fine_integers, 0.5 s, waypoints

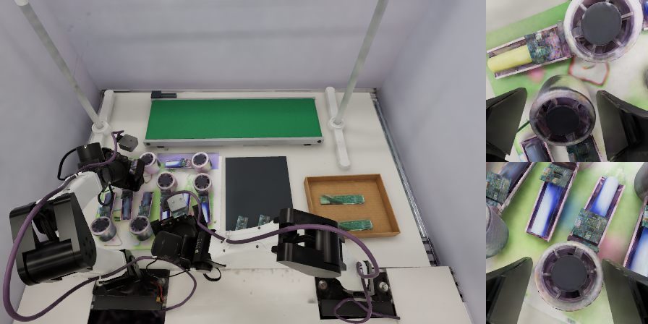R 155 190 37, 75 39 -54, 43 -90 -6, 77. L 317 374 37, 64 -15 -75, -29 -96 -6, 77. Camera -113 9 851, 52 0 -86, 2 -100 2
15529,18963,3671,-24885,-5300,-13455,7696,31705,37425,3681,28592,-4518,10860,7731

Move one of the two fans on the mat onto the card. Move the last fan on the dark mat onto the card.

14265,17807,8304,-24985,-5503,-13286,7764,30107,37496,9817,28673,-4494,10696,7790
